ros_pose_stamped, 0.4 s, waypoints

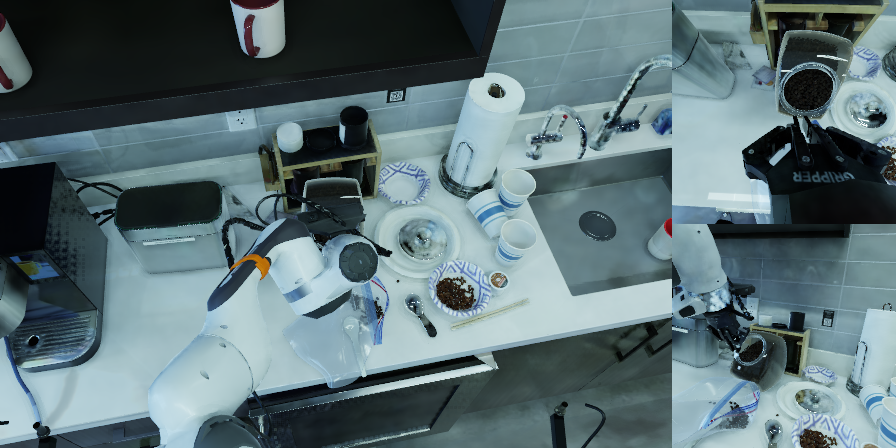R 555 159 172, 50 25 -83, 42 -91 -2, 15. Camera -53 21 1251, 53 11 -84, 21 -98 0
pose: {position: {x: 0.5547, y: 0.1593, z: 0.1720}, orientation: {x: -0.934, y: -0.202, z: -0.286, w: 0.072}}
gripper: {position: 0.0149}

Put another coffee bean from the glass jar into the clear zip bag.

pose: {position: {x: 0.5777, y: 0.1557, z: 0.1605}, orientation: {x: -0.947, y: -0.122, z: -0.296, w: 0.039}}
gripper: {position: 0.0154}
